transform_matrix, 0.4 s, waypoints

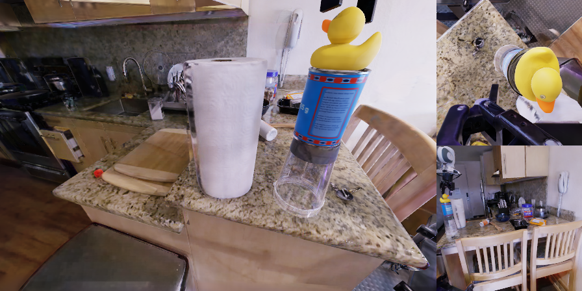R 447 246 328, -20 12 -97, 6 99 11, 88. Camera 328 543 303, 70 -49 -53, -58 -81 -2
matrix: -0.977 0.062 -0.203 0.447 0.038 0.992 0.121 0.246 0.209 0.110 -0.972 0.328; gripper: 0.088

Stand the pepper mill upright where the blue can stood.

matrix: -0.977 0.062 -0.203 0.474 0.039 0.993 0.114 0.215 0.209 0.103 -0.973 0.377; gripper: 0.087
